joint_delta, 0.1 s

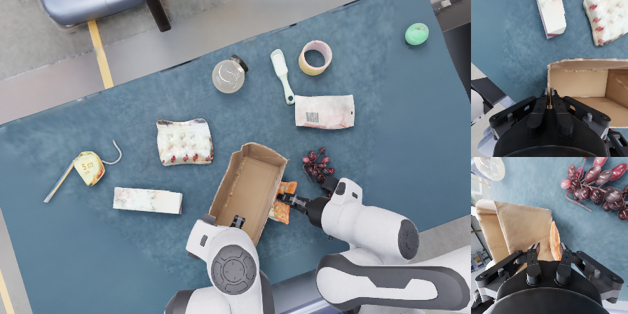R joints -64 33 79 -168 21 200 -18, 385 -74 85, 31 46 -83, -59 -60 -55, 45. L joints 29 -18 -57 -157 -22 143 -104, 349 101 132, -2 4 -100, 77 -63 -4, 5. Camera 483 48 952, 7 -3 -100, -30 -95 0

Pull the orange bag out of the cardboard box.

R510493494491477524468500 L492507504500491501511495
